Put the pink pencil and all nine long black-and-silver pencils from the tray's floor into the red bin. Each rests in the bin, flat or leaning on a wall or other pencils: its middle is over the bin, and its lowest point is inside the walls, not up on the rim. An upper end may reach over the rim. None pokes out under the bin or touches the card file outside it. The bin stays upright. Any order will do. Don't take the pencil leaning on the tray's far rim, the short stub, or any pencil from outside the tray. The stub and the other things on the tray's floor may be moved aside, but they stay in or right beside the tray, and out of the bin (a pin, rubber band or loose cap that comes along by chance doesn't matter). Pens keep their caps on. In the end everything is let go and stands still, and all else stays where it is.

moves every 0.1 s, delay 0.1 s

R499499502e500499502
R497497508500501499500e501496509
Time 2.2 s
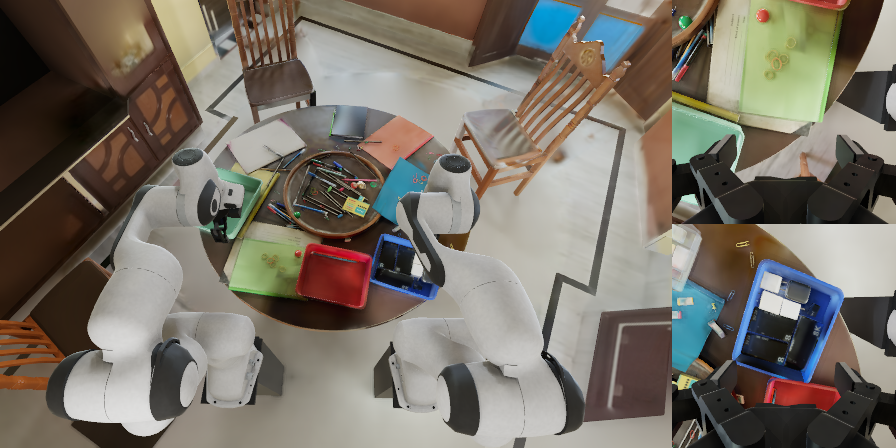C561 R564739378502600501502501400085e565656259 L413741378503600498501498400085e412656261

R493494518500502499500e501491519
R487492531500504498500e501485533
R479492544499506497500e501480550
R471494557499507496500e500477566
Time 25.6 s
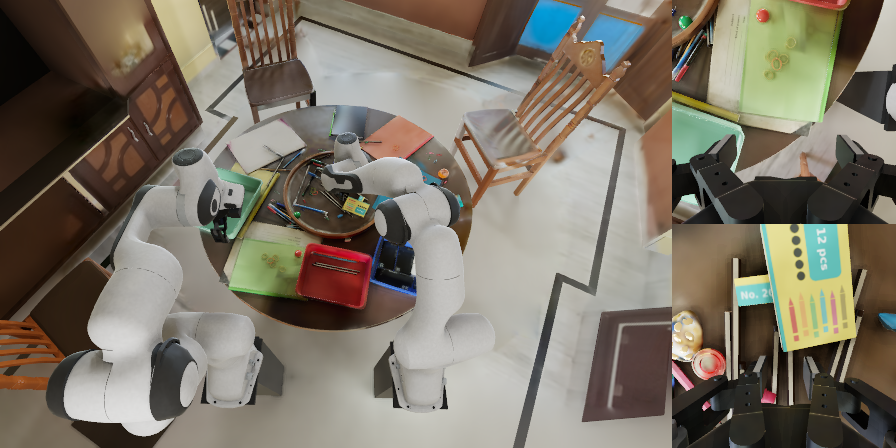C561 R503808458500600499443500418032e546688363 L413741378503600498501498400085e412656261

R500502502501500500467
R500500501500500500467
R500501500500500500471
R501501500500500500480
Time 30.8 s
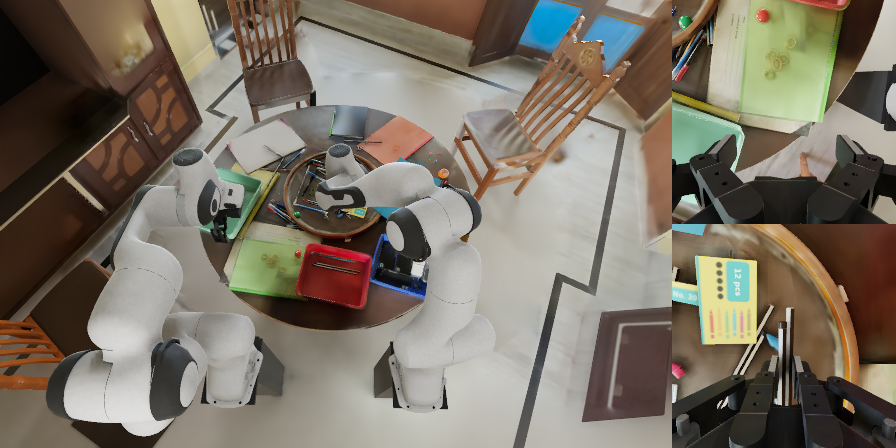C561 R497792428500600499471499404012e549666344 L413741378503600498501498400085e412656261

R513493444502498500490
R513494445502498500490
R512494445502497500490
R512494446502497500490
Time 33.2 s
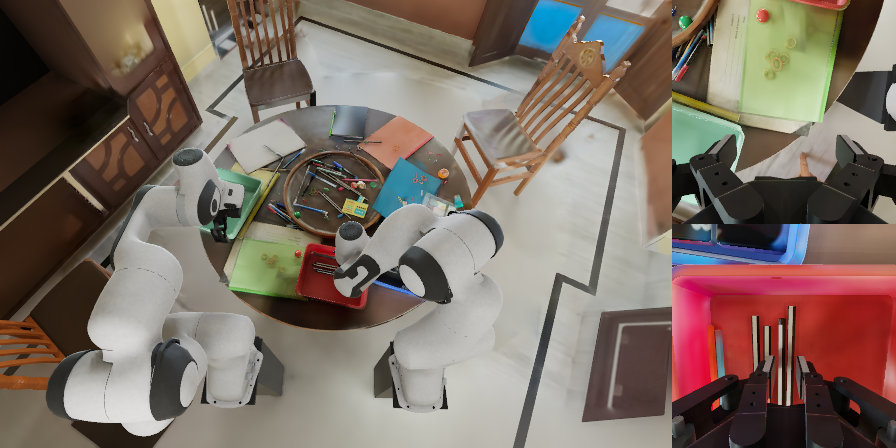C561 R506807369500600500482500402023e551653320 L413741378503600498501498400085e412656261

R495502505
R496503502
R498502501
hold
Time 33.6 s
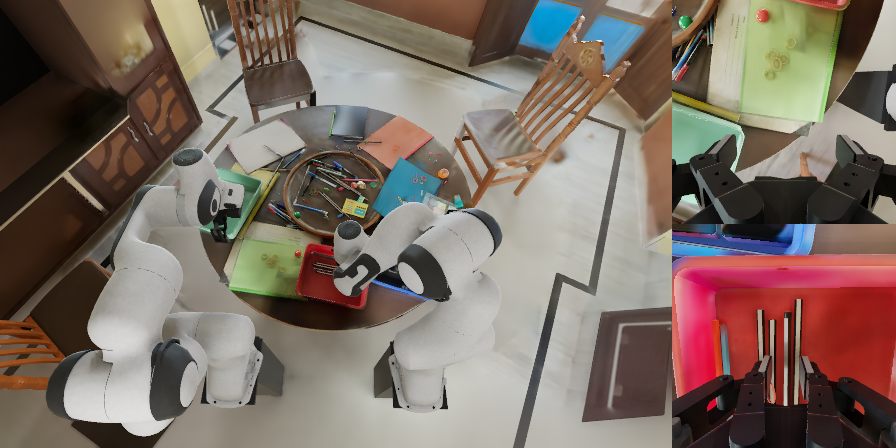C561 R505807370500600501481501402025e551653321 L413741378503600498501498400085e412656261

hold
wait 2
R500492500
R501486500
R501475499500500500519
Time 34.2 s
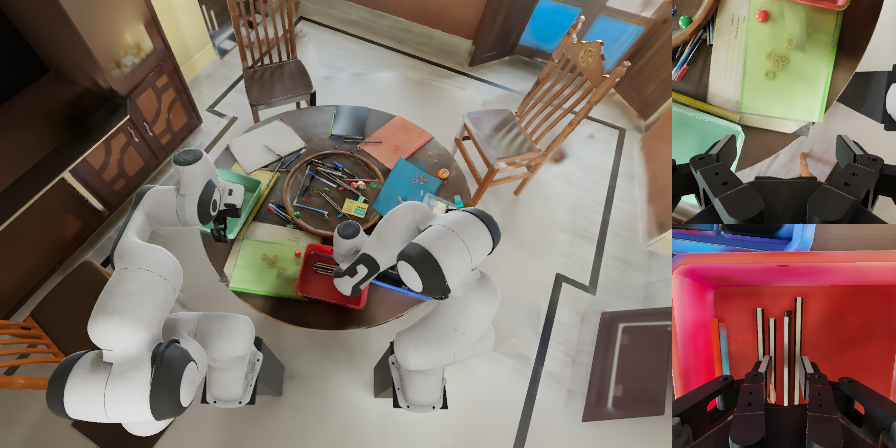C561 R504808370500600500481500402025e550654322 L413741378503600498501498400085e412656261

R502466498500499500519
R504460497500498499516
R507457497500498498507
R509467495
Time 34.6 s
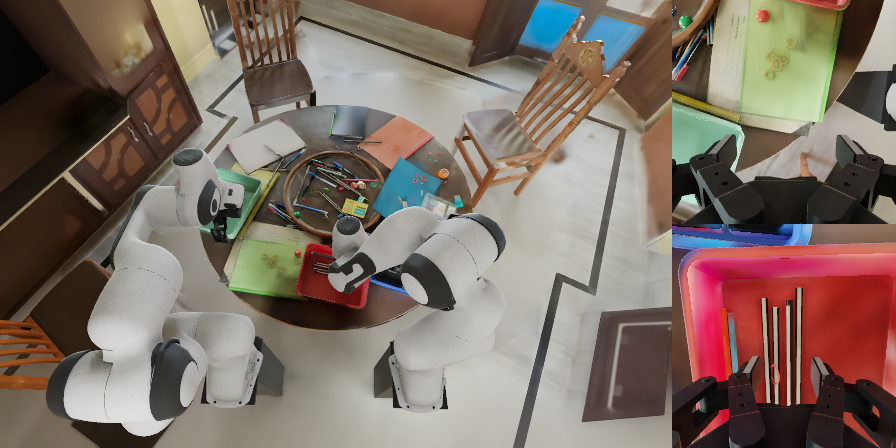C561 R503801372498600501480501402045e551652316 L413741378503600498501498400085e412656261

R509478494
R508488492
R508494490498498499500
R508497489497498499500
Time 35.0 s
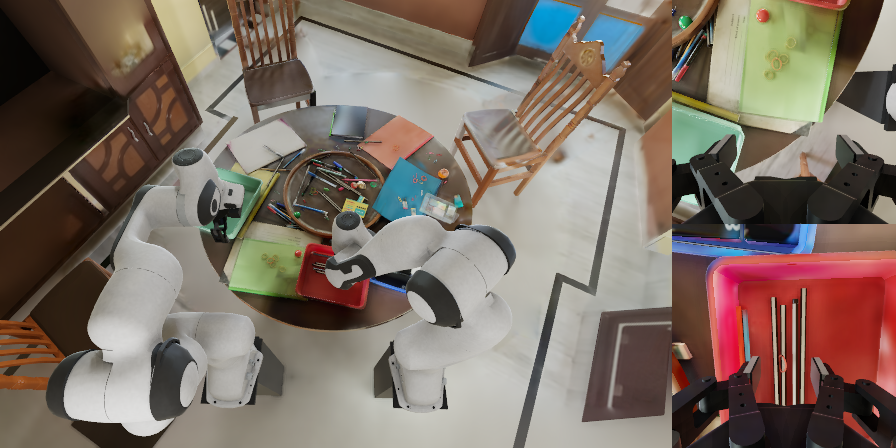C561 R503795373499600503480502402045e553650308 L413741378503600498501498400085e412656261

R507497489497498499500
R506496492
R505496496
R504496499
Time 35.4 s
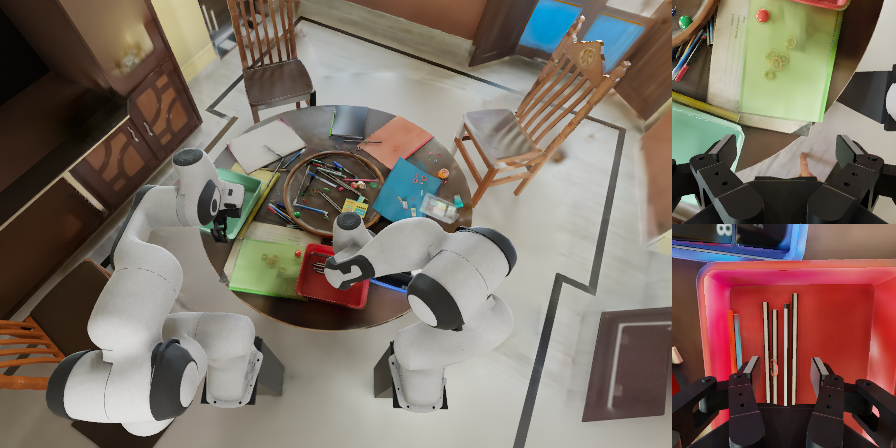C561 R504795370499600500481500402045e553649307 L413741378503600498501498400085e412656261

R503498501
hold
hold
R499502500
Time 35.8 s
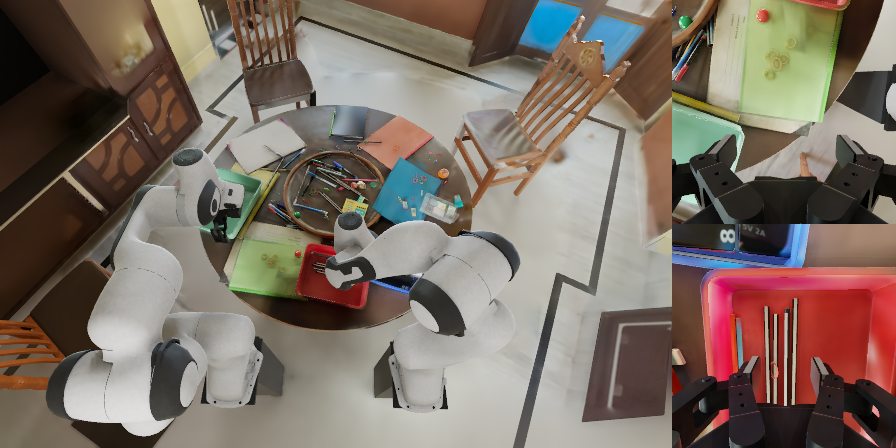C561 R505794370500600500481500402045e553649305 L413741378503600498501498400085e412656261

R498502500
R498502500
R498502500
R498502500
R498502500
R498502500
R498502500
R497501503e499501504
R492499509500499501500e499501509
R486496519500498502500e498503516
R479493533499497503500e497505526
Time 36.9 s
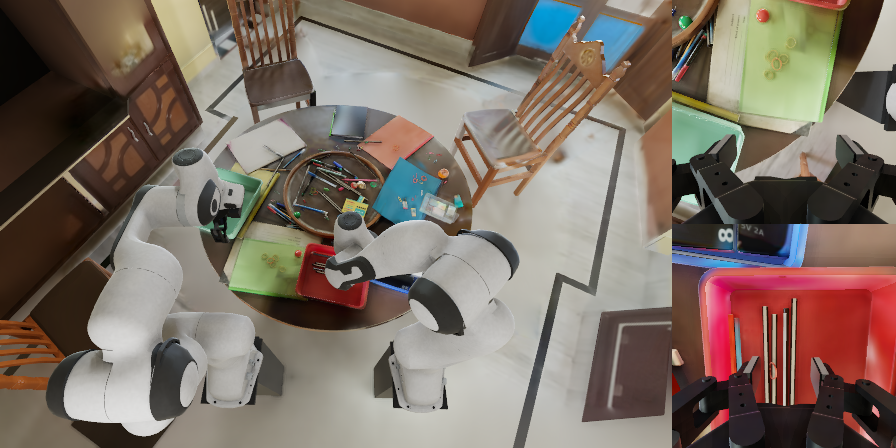C561 R504794370500600500482500402045e553649306 L413741378503600498501498400085e412656261

R473491546498496504500e495508536
R471491559497495504500e494511547
R470492571497494504500e494516556
R473494582497493503500e494521564
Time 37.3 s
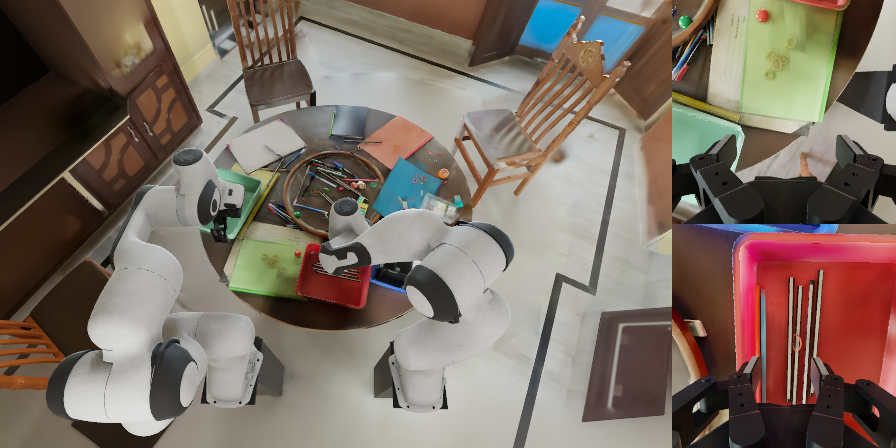C561 R497790381495600500484499401045e553651313 L413741378503600498501498400085e412656261

R478496592498493503500e495526569
R484500600498493503500e496532573
R493503606499494502500e498538574
R504508611499494501500e499543575
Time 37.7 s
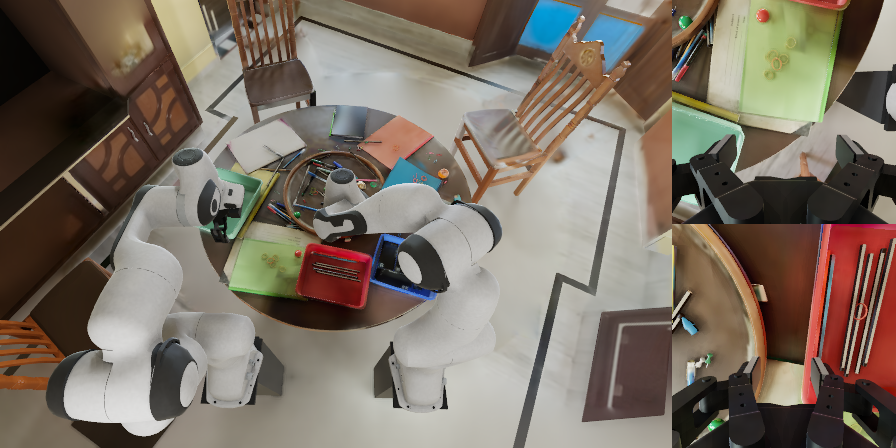C561 R491787405491600499490498401045e552656328 L413741378503600498501498400085e412656261

R514512613500495500500e501549573
R524516612500495498500e502553570
R533519609501495497500e503557566
R541521603501496496500e504559561
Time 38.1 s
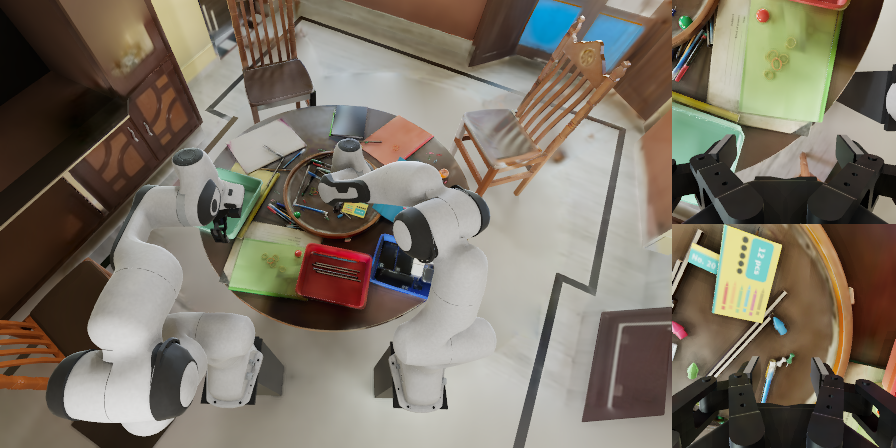C561 R496788435489599498494498400045e553667346 L413741378503600498501498400085e412656261

R546523596501496495500e505560555
R550524588501497494500e505560549
R551524578501497494500e505559543
R550522568501497493500e504556536
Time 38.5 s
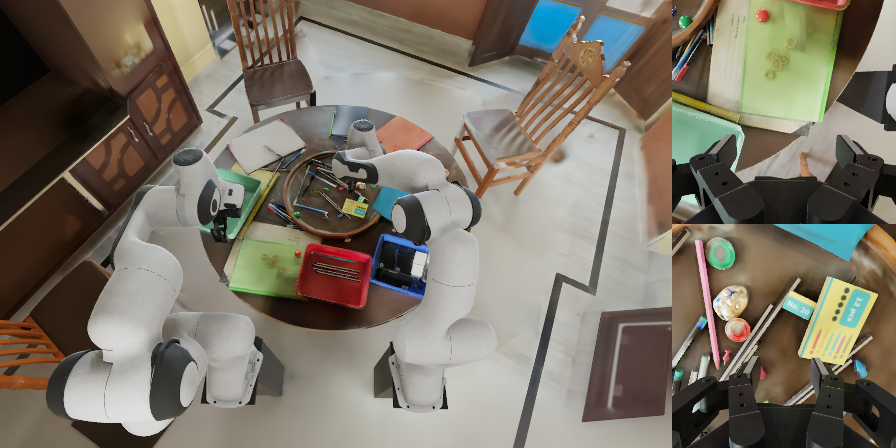C561 R511793460492600499496498400045e556681360 L413741378503600498501498400085e412656261

R546520558502497493500e503551530
R540517548502497493500e502545524
R532513538502498494500e500537518
R522508528501498495500e498528513
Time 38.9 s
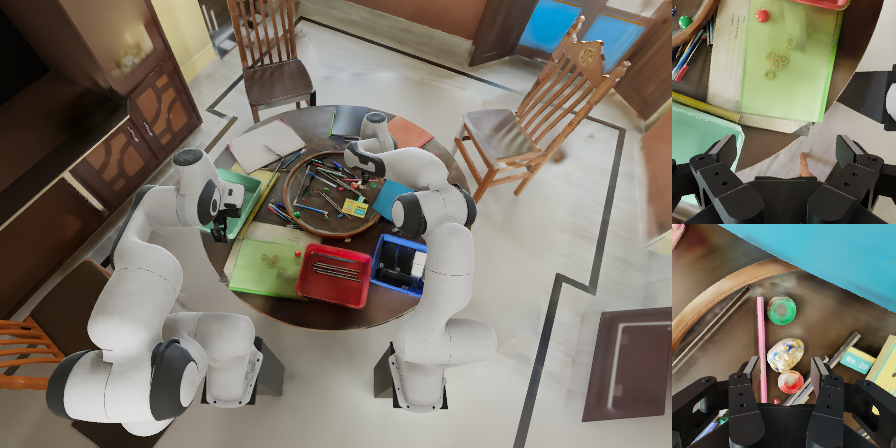C561 R524799474495600499497499400045e558692367 L413741378503600498501498400085e412656261

R514504519501498495500e497520509
R508501514501498496500
R505500510501498496500
R504499508501498496500
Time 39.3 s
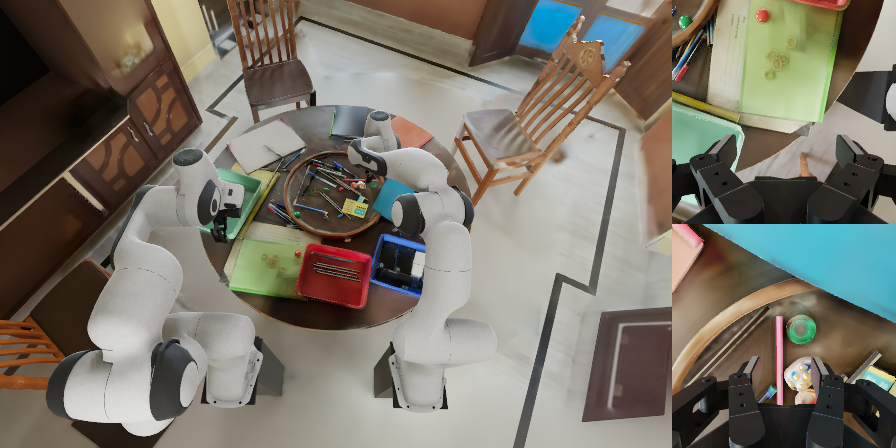C561 R528801478496600499497499400045e559697370 L413741378503600498501498400085e412656261

R503500507501498496500
R503500507501498496500
R502500506501499497500
R501501504
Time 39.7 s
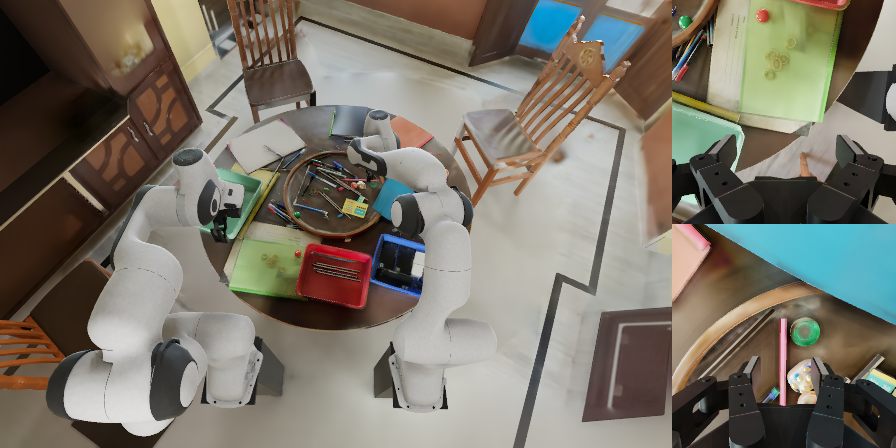C561 R528800479498600500498500400045e558698370 L413741378503600498501498400085e412656261

R502501502
R502500501
R502500500
hold
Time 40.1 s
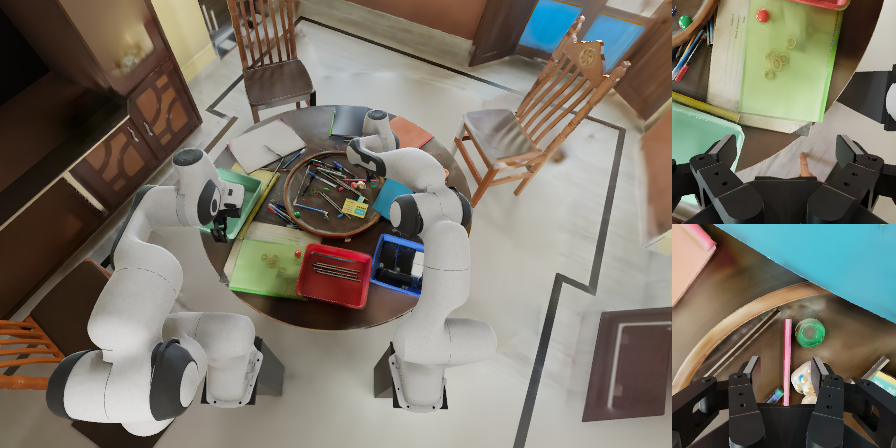C561 R528801480499600500499500400045e558699370 L413741378503600498501498400085e412656261

hold
hold
hold
R500503499500501500469
R500506500500501500469
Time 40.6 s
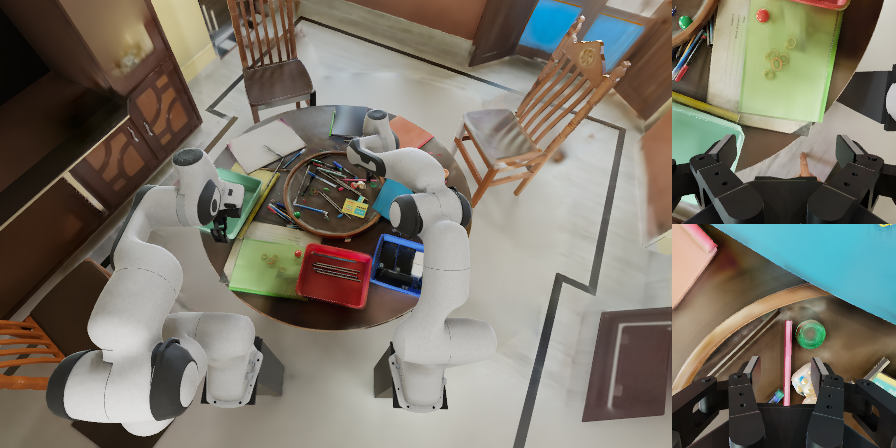C561 R529801480500600500499500400043e558699370 L413741378503600498501498400085e412656261

R500507500500501500473
R500509500500501500482
R499510501500501500491
R499509502
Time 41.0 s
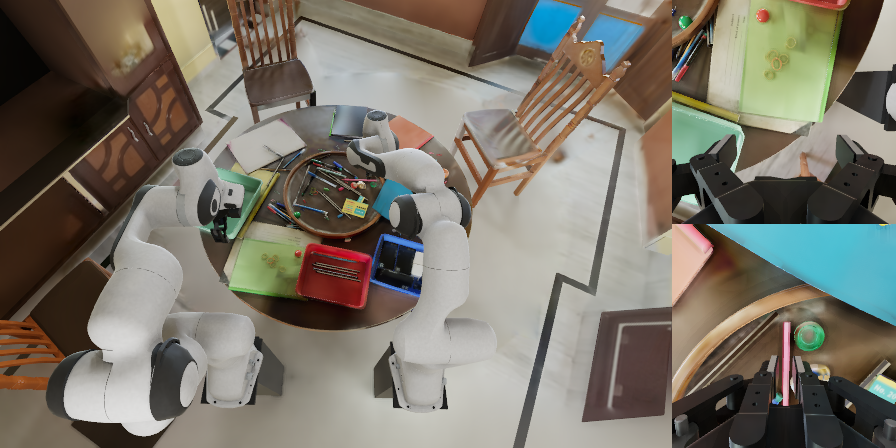C561 R529802480500600499499499400014e558699371 L413741378503600498501498400085e412656261

R499509503
R499508504
R499507504
R499505504
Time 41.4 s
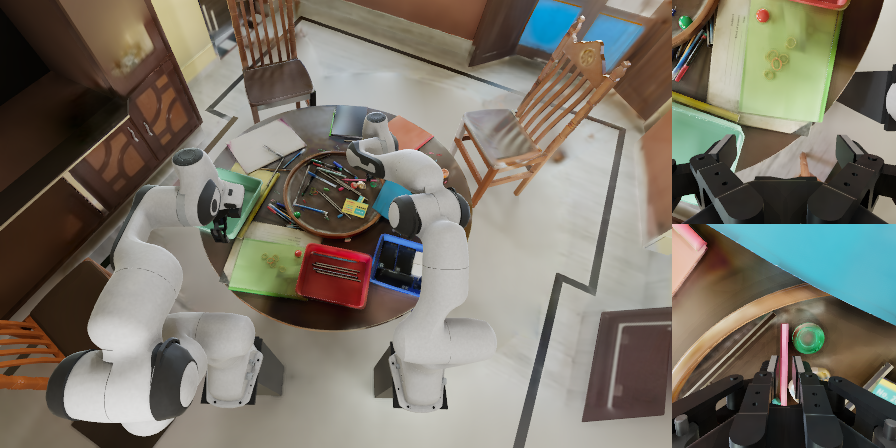C561 R529804479500600499499499400014e557701371 L413741378503600498501498400085e412656261

R499504504
R499503504
R499502504
R499502504
R499502504
R499502504
R499501504
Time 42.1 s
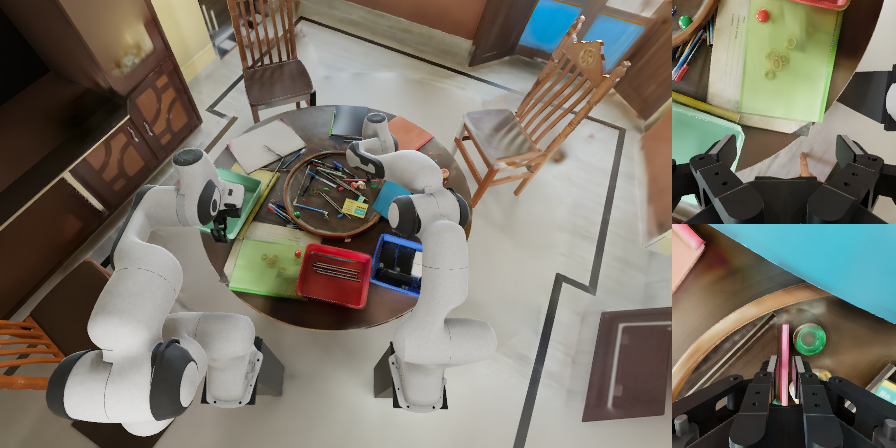C561 R529805480501600499498499400014e557701371 L413741378503600498501498400085e412656261

R499501503
hold
hold
hold
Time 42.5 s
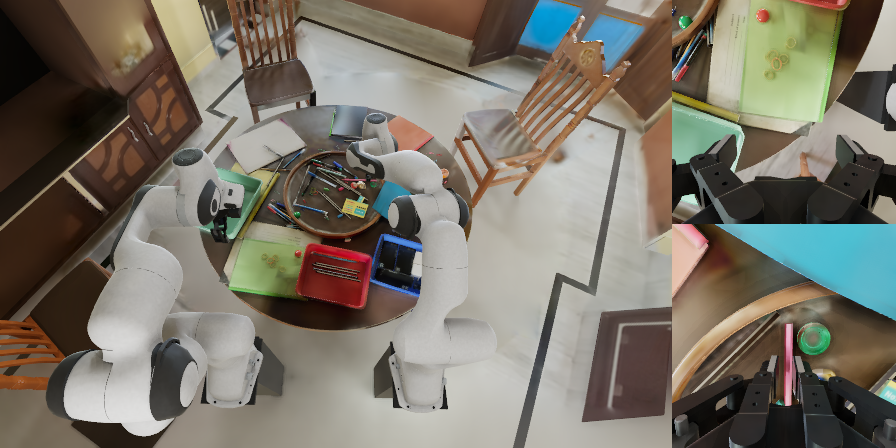C561 R529806480500600500498500400014e557702372 L413741378503600498501498400085e412656261

R500501500
R500503499
R500504499
R500505499
R500505499
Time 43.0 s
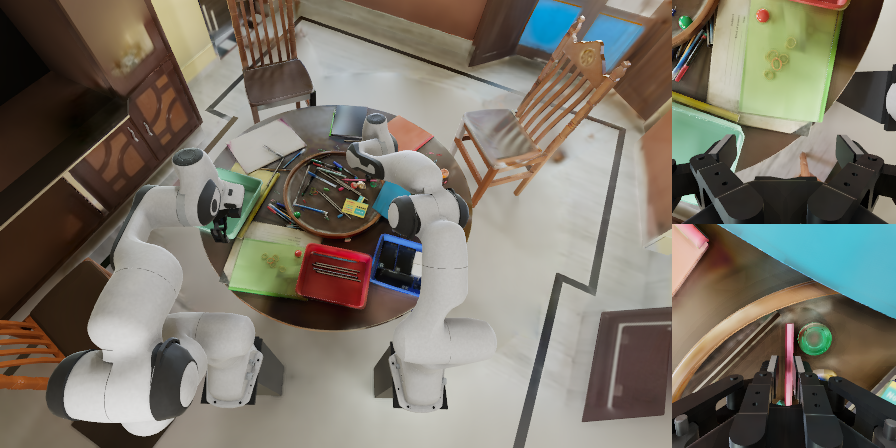C561 R529806481500600500498500400014e557702372 L413741378503600498501498400085e412656261

R501505499
R501505500
R501504500
R501504500
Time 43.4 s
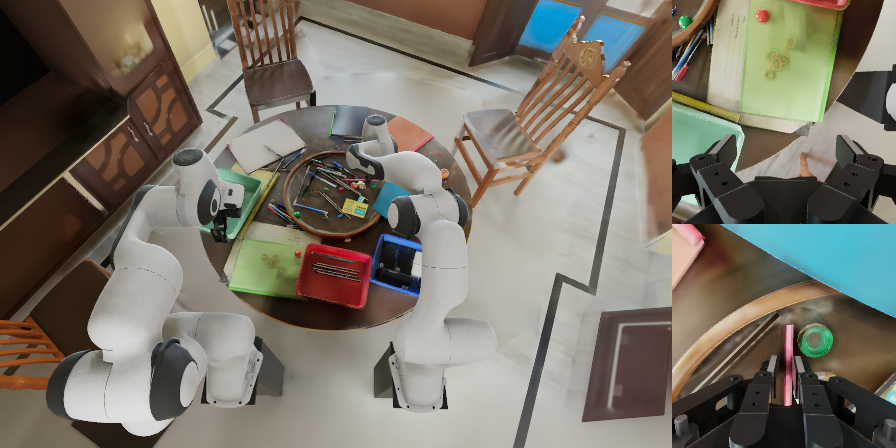C561 R528808480500600500498500400014e557703372 L413741378503600498501498400085e412656261

R501503500
hold
hold
R500502500500500500486
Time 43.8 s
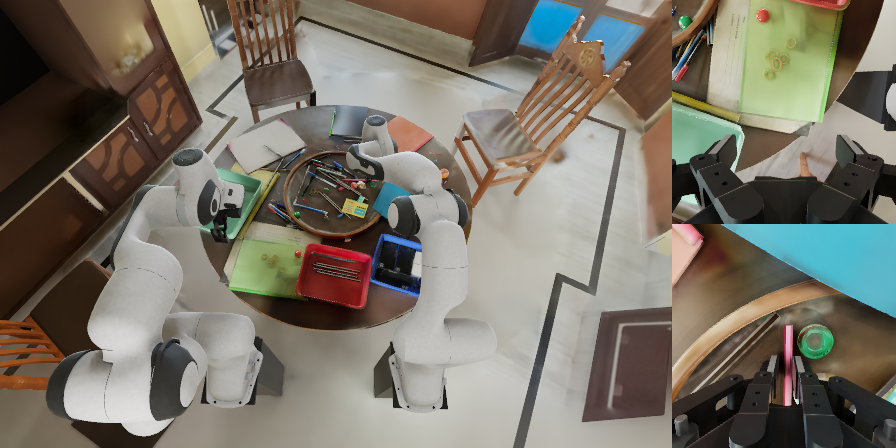C561 R529808480500600500498500400014e557703372 L413741378503600498501498400085e412656261

R500502500500500500486
R500502500500500500490
R501502499500500500493
R501502499500500500493
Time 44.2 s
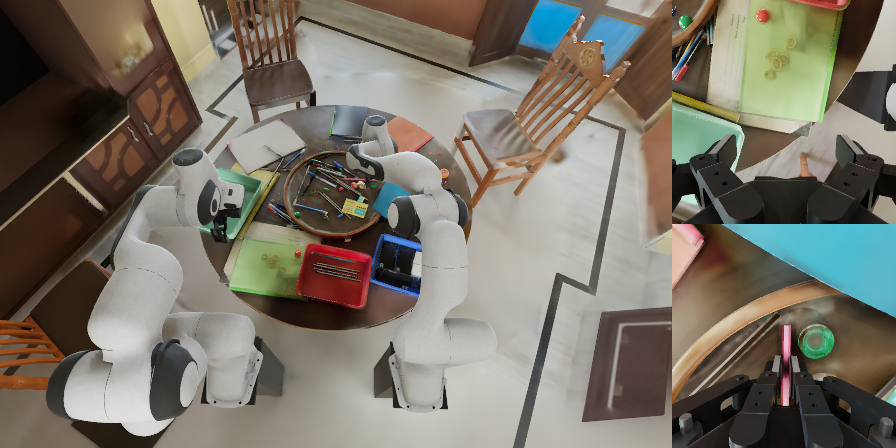C561 R528808481500600500498500400007e557703372 L413741378503600498501498400085e412656261

R501502499500500500493
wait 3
R500502499
R500498499
R500494499
R500484499
R500474499
R500467499
R500460498
R500464496
R500471493
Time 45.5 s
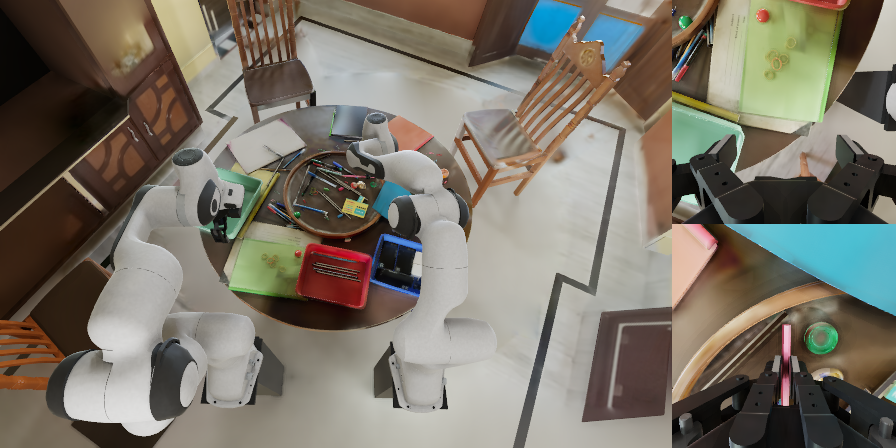C561 R529804482500600502498502400007e557702371 L413741378503600498501498400085e412656261

R500479491497500500493
R500485490497500500493
R499488491497500501493
R498491493
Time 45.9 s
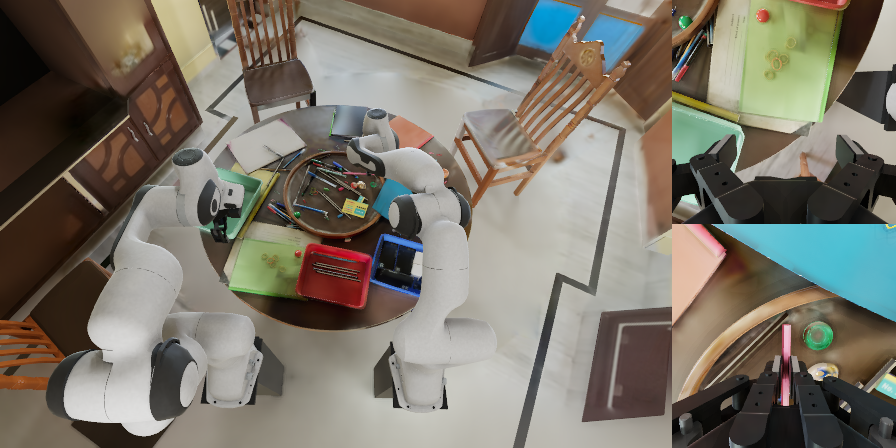C561 R529800482501600502498502400007e557699371 L413741378503600498501498400085e412656261

R498495494
R498498496
R499501497
R500502499
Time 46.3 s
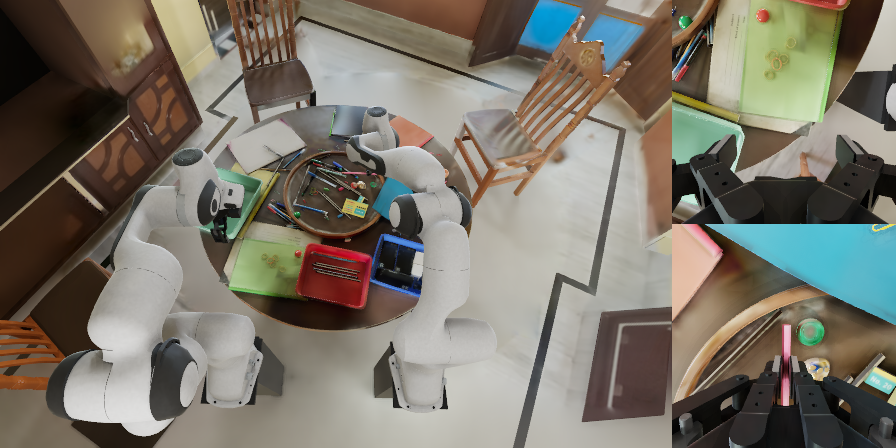C561 R529798481501600500498500400007e558698370 L413741378503600498501498400085e412656261

hold
hold
R499500502
R499500502
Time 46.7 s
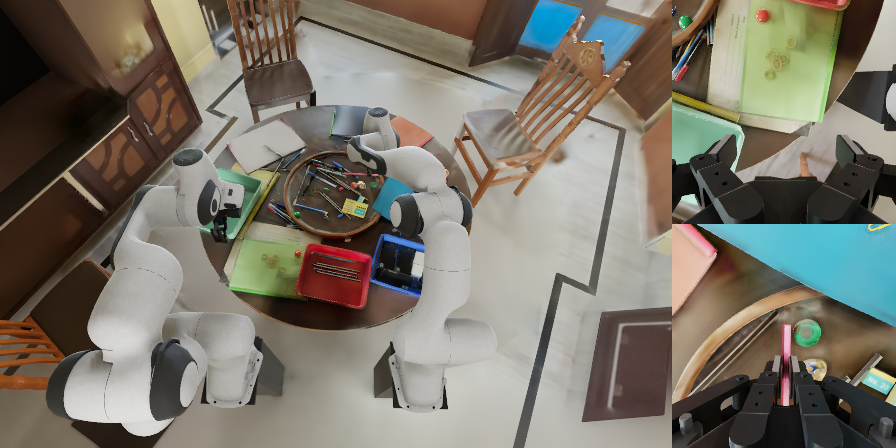C561 R529798480500600499497499400007e558698370 L413741378503600498501498400085e412656261

R499500502
R500500502
R500500502
R500500502
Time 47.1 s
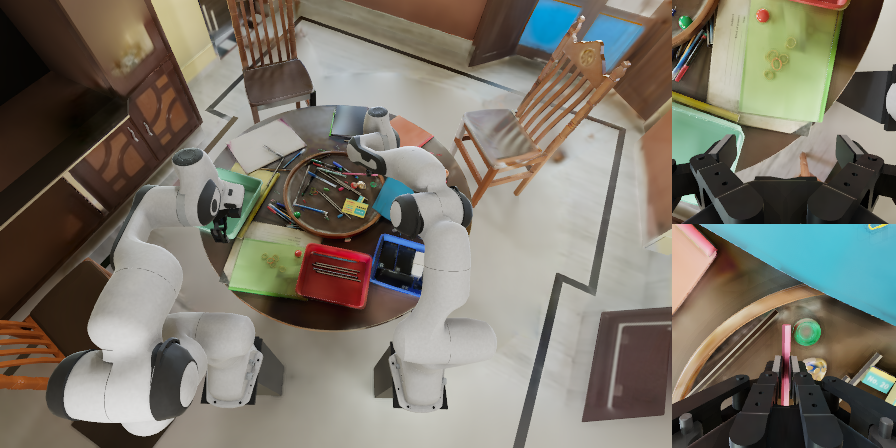C561 R529798480500600499497499400007e558698370 L413741378503600498501498400085e412656261

R500500502
R500500502
R500500502
hold
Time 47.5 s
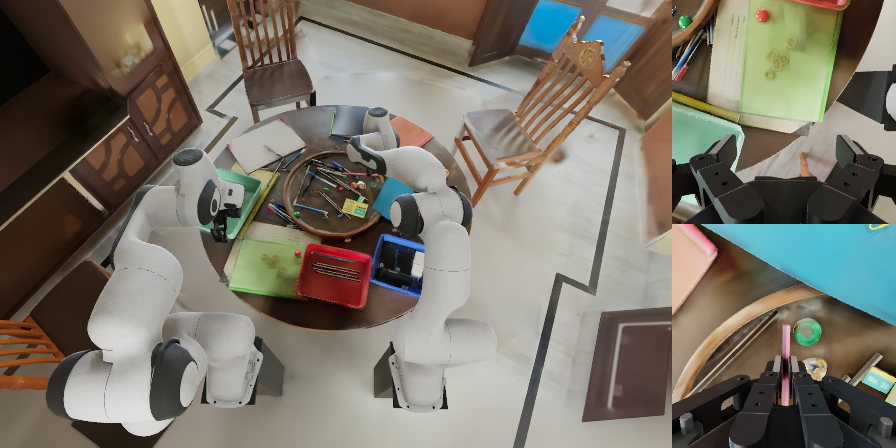C561 R529798480500600500498500400006e558698370 L413741378503600498501498400085e412656261

hold
R498498489
R495495476
R493492462500502500494
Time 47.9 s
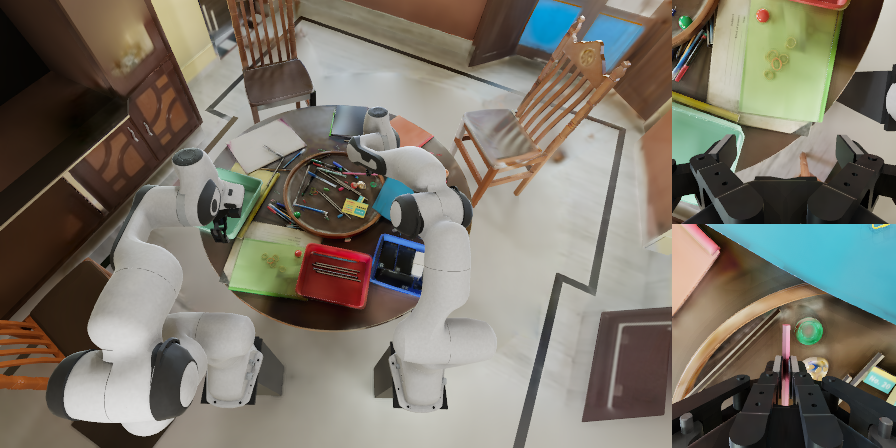C561 R528798480499600500498500400006e558696369 L413741378503600498501498400085e412656261

R491489450
R494489456499503499494
R495488452499504499494
R495488450499505499494
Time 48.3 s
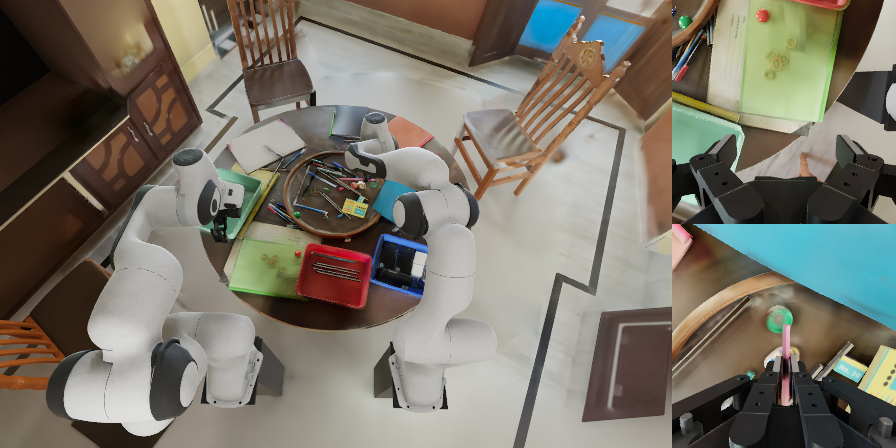C561 R525796471499600500499500400006e558687365 L413741378503600498501498400085e412656261

R495490453500505499494
R494490450500505499494
R494490448500505499494
R494491448500505499494
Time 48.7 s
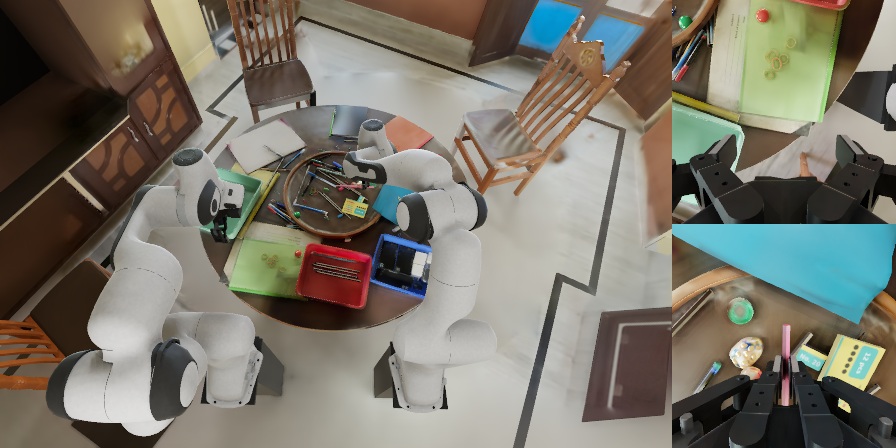C561 R523794459499600500497500400006e558678358 L413741378503600498501498400085e412656261

R493491446500505499494
R493492445500505499494
R493492444500505500494
R496494458501505500494
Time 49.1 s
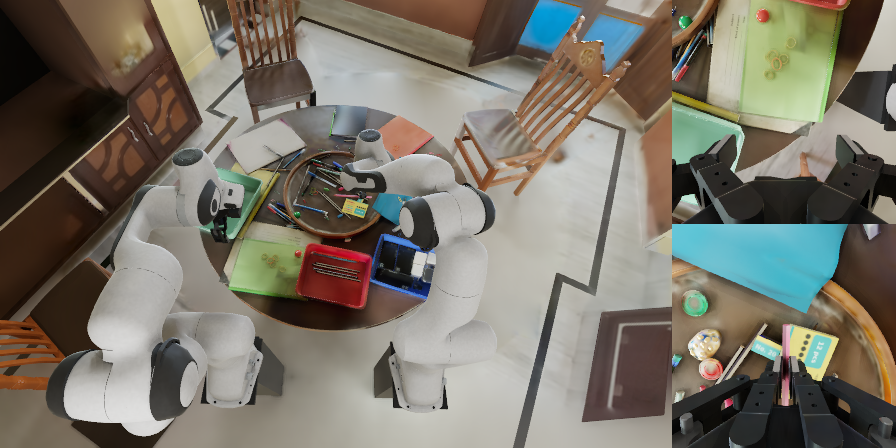C561 R520792445499600499496499400006e558670350 L413741378503600498501498400085e412656261

R496495458501505499494
R495495457501505499494
R492496452501505499494
R490496448501505500494
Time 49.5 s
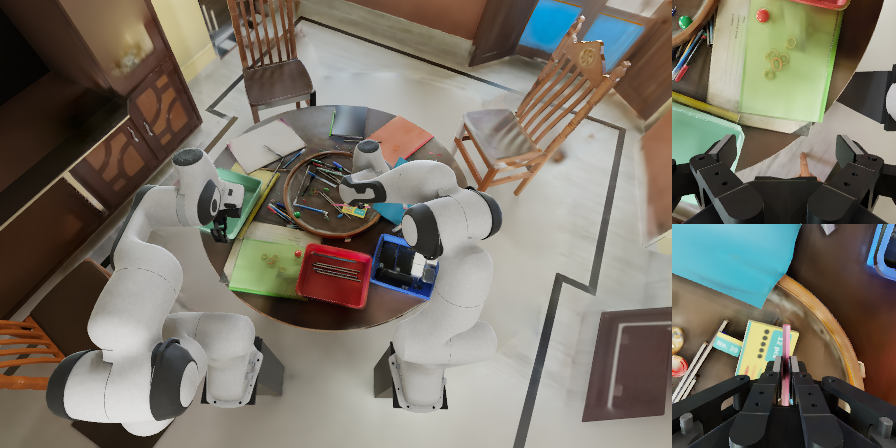C561 R518792433499600499494499400006e558664343 L413741378503600498501498400085e412656261

R489496446501505499494
R490495445501505499494
R493495460501505499494
R493494461501505499494
